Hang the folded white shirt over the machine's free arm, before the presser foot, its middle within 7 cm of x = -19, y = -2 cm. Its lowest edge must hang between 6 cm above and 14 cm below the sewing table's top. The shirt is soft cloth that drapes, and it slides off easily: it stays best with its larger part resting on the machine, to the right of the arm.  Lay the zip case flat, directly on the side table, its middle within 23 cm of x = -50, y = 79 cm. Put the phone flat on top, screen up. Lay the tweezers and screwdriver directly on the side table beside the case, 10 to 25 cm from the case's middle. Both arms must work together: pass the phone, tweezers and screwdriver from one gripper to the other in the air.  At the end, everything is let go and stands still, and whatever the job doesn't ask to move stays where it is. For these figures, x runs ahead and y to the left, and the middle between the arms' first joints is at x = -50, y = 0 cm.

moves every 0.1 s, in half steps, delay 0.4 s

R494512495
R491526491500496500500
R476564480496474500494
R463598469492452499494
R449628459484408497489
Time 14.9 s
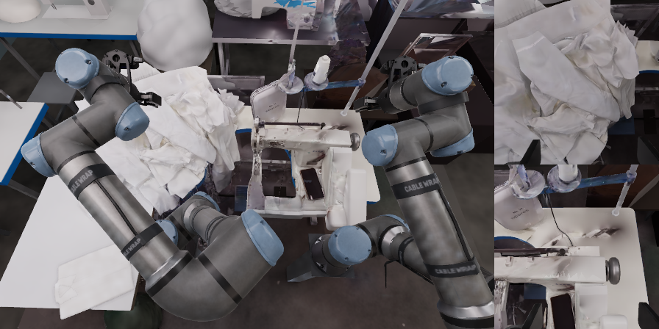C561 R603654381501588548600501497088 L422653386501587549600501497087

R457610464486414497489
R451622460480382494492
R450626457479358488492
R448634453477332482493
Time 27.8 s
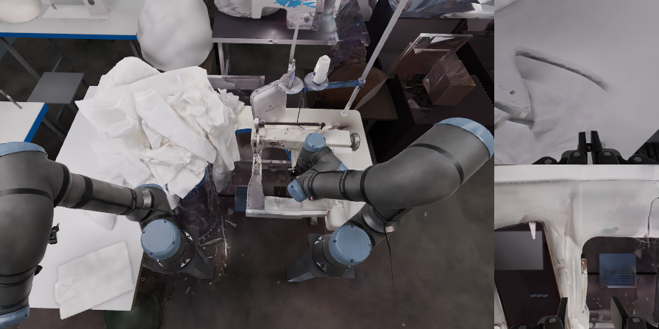C561 R566765372500600500400500504044 L302757309497572569400500495008

L313612391502480502492
L349622416500488500492
L379630439
L411628458
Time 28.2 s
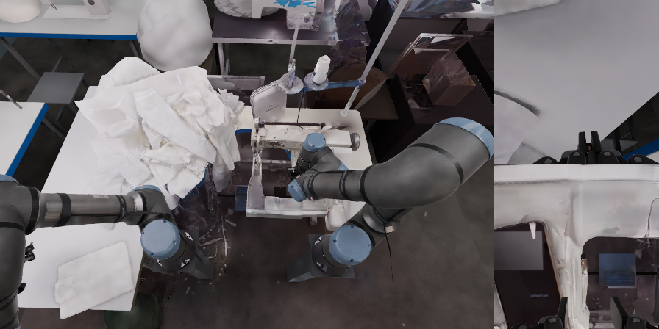C561 R566765372500600500400500504044 L272770291481571568404500473008

L432624474
L457602484
L473582492
L484554495
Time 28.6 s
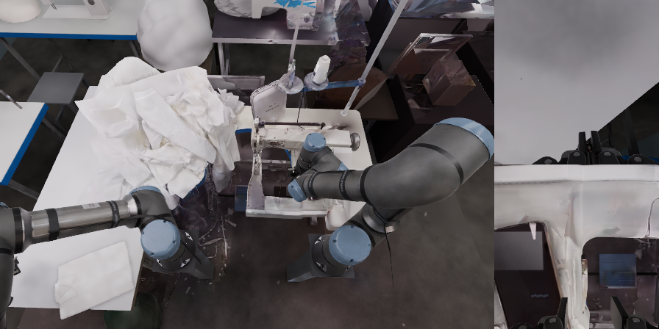C561 R566765371500600500400500504044 L256784282478571567405500469008

L492532497
L496518500
L498508500
L498504500
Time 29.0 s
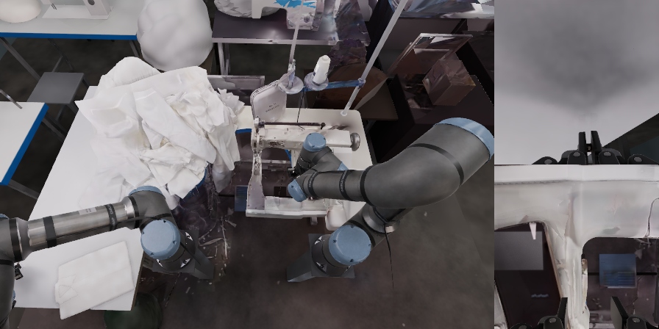C561 R566765372500600500400500504044 L252794281478571567405500469008

hold
hold
hold
hold
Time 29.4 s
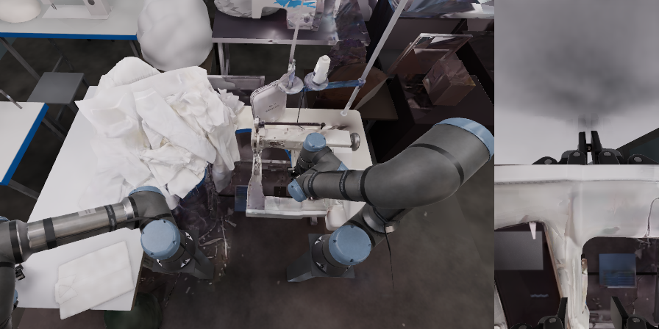C561 R566765372500600500400500504044 L252797281478571567405500469008

hold
R502512498500500500490 L500500500500500500518
R502524498500498500490 L500500500500500500518
R504540496500498500482 L500500500500500500518
R505550494500498500482 L500500500500500500518
R504564496500498500487 L503488494500500500512
R504572496498498500492 L505474488
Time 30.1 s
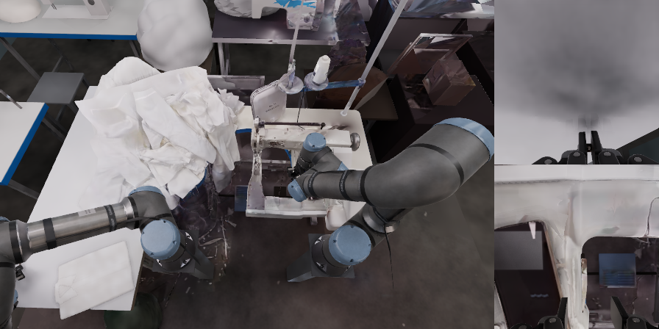C561 R566766372500600500400500504041 L252797281478571567405500469011

R504568496 L512440475
R504558496 L519406464
R502544496 L540380475
R502532496 L559364489
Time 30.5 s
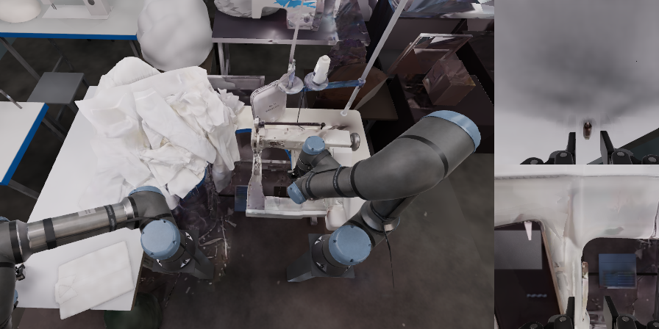C561 R566773372500600500400500503026 L252796281478571567405501469026

R502522496 L590352522
R502514496 L614346552
R502510498 L641348581
R502506498 L662354603
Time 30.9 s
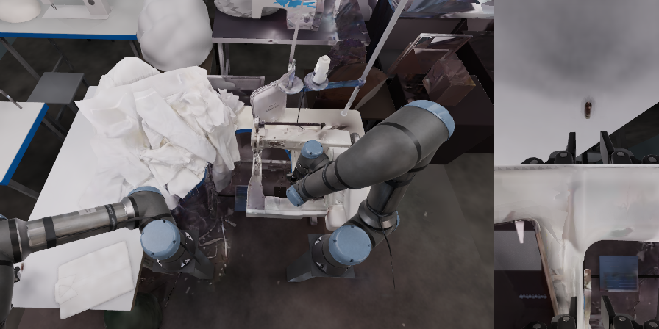C561 R566778372500600500400500503026 L256783278478571567405500469026

R502504498 L682366622
L695378636
R500502498500500500475 L706392649
R500500498500500500475 L711400655
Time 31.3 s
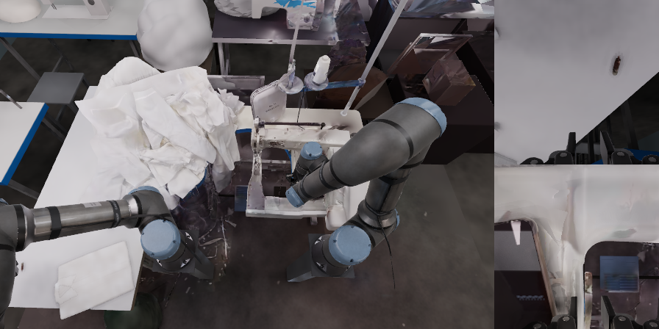C561 R566779371500600500400500502026 L269767284478571567405501469026

R500500498500500500475 L715408659
L715412659
R500500500500500500482 L500500500
R500500500500500500494 L500500500
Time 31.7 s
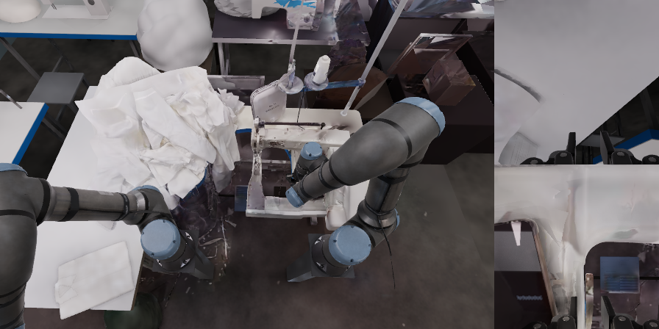C561 R567780371500600500400500502026 L292752301478571567405500469026

R500500500500500500494 L462516473
R500500500500500500494 L476512480
L491506491
L496502496
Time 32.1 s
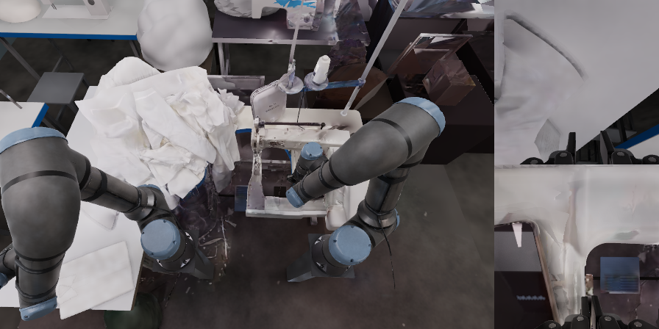C561 R567780371500600499400500502006 L307745312478571567405500469026

hold
hold
hold
hold
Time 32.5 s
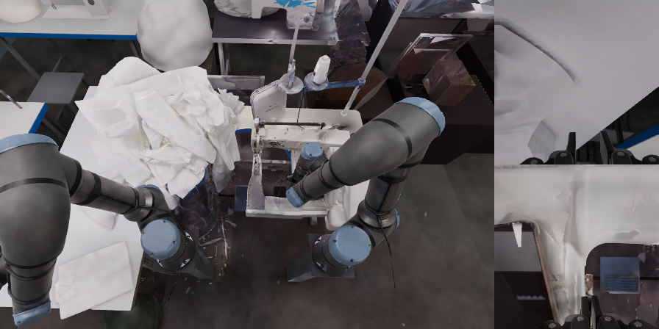C561 R567780371500600500400500502006 L305746311478571567405500469026

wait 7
R500488500
R500474500
R500466500
R498458502
R498466504
R498476504
R498486502
R498492502
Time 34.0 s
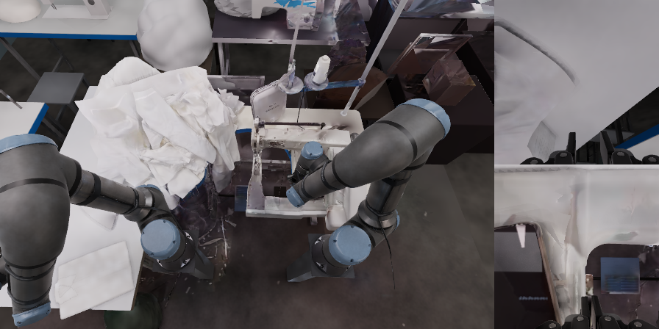C561 R567777371500600499400500502006 L305746310478571567405500469026

R498494502
R498496502
R498496502
hold
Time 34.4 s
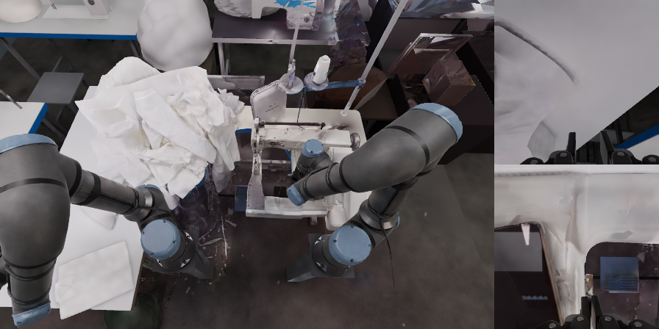C561 R567775371500600499400500502006 L305746310478571567405500469026

hold
hold
hold
hold
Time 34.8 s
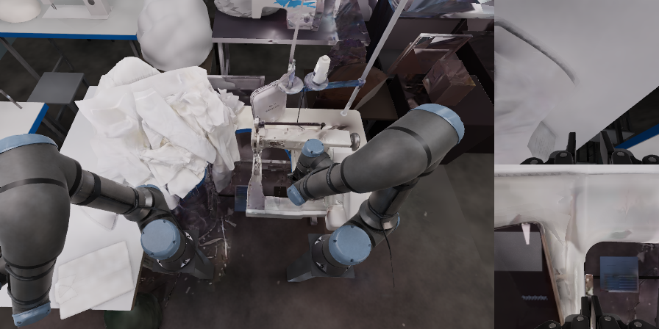C561 R567774371500600499400500502006 L305746310478571567405500469026

R502486500 L511498507
R502472500 L525494514
R494434497 L559484533500504500500
R486398495 L592474552500510500500
R457370484502494500494 L640462579500524500500
R430352474502488500494 L678454598498538500500
R393352461508464501494 L709448611498558500500
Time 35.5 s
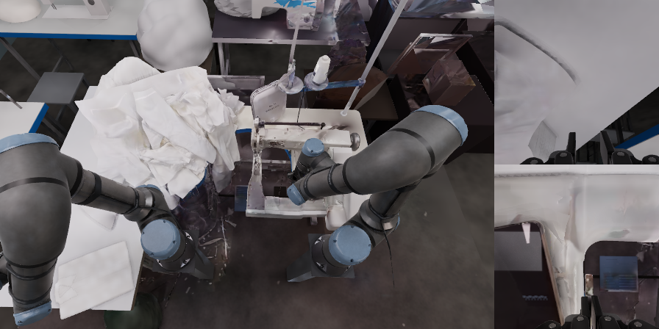C561 R567772371500600499400500502006 L306746311478571567405500469026

R364356452514442501494 L731444619496576500500
R331372453522408504494 L743442618496594500500
R309388459525382508494 L751440614496606500500
R290408474529358515494 L755440609496618502500
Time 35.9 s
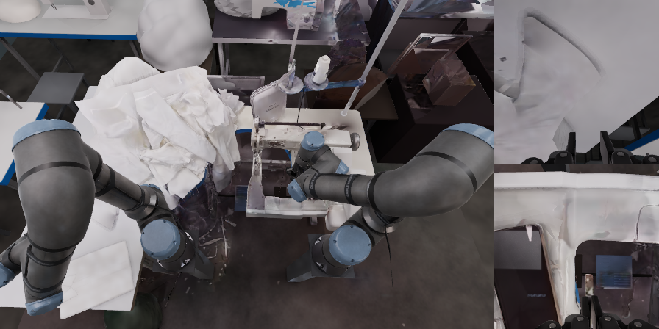C561 R558754369500600501400500496006 L327740323488571569401500483026

R274424486530342521494 L756440603496624502500
R263442501528338527494 L755440595496630504505
R256456511525336530494 L755440589496632504505
R261470519520354528494 L756442581496632504506
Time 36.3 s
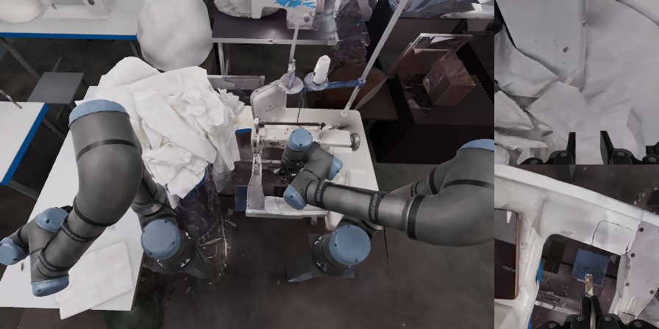C561 R540741364496600508408499460006 L352734336513573568402500519026

R269478526516372527494 L754444577496630504506
R299486527510404521494 L755444571498622504500
R325492527507432515494 L753446568498616504500
R368496521503456510494 L753446566500604504500
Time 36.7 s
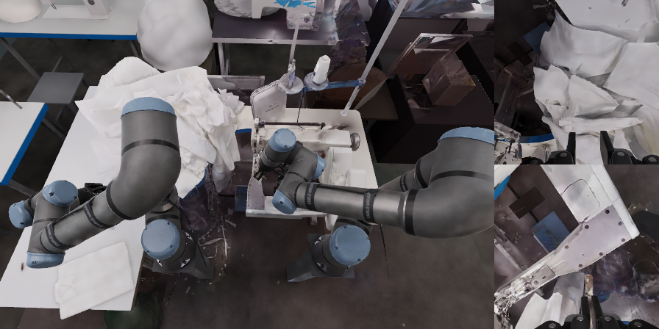C561 R511734365478597510453498411006 L383727348545574550425500567029

R400498515501474506494 L751446566500594504500
R437500511500486502494 L747452564500576504500
R463502507500494500494 L741458563500560504500
R482502502 L724484554500540502500
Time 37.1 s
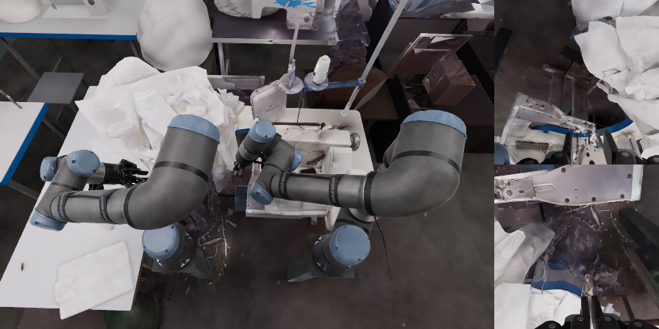C561 R486732368467594503492500400006 L418719359563575518472500596032

R492504501 L707510544500526502500
R496504500 L672538529500514500500
L643560517500508500500
L606560507
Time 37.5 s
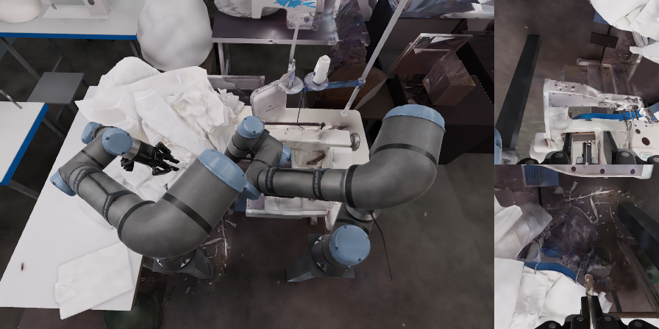C561 R480732369466594501496500400006 L443715366565576501498500600032

L574556502
L546538500
L526524498
L514514497
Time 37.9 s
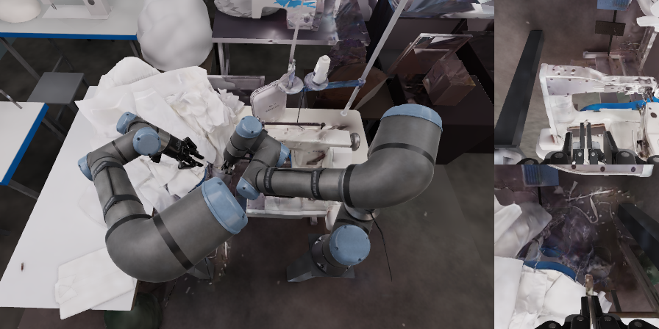C561 R480732369466594501496500400006 L464720370564577498504500600032

L506508499
L504504498
hold
hold
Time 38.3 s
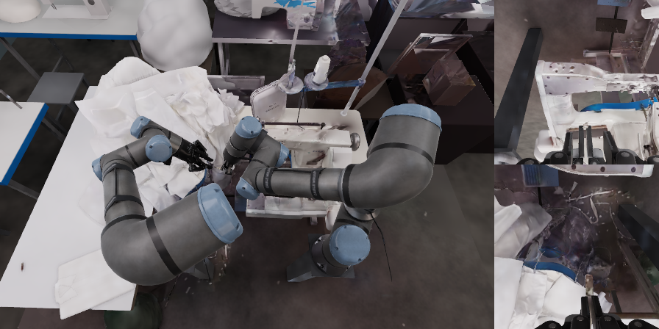C561 R480733369466594501496500400006 L469724370564577498504500600032

hold
hold
hold
L508518501
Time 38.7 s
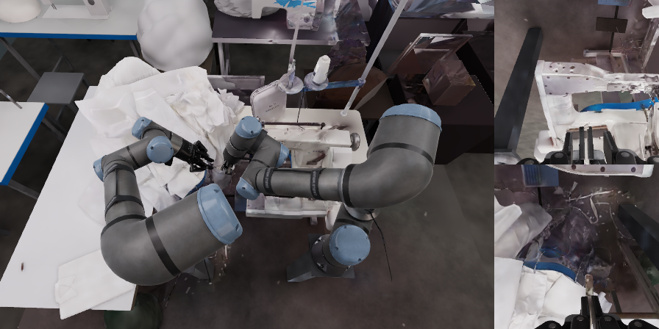C561 R480733369466594501496500400006 L469724369564577497504500600032

L518534500500500498500
L526544500
L532546499
L528538500
L522530500
L514518499500500500468
L508512499500500500468
L504506500500500500468
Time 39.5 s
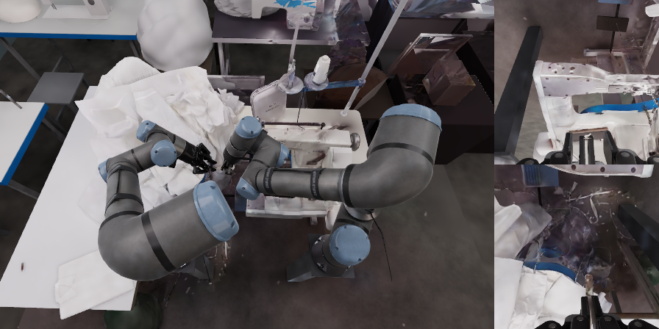C561 R480733369466594501496500400006 L473730369565576497504500600032

hold
L500500500500500500480
L500500500500500500495
L500500500500500500495
